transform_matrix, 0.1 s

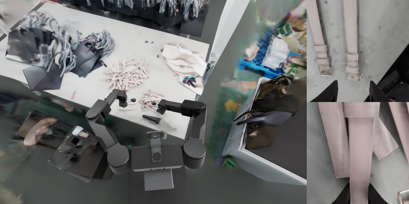R 457 -83 12, 0 0 -100, 80 -59 0, 18. L 515 251 100, 0 10 -100, -100 2 1, 35. Camera -139 9 1354, 47 -1 -88, -7 -100 -2
right matrix: 0.594 0.805 0.002 0.457 0.805 -0.594 0.001 -0.083 0.002 0.001 -1.000 0.012; gripper: 0.018
left matrix: -0.025 -1.000 -0.004 0.515 -0.995 0.025 0.099 0.251 -0.099 0.007 -0.995 0.100; gripper: 0.035

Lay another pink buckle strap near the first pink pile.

right matrix: 0.546 0.838 0.004 0.457 0.838 -0.546 0.003 -0.081 0.004 0.002 -1.000 0.020; gripper: 0.012
left gripper: 0.036
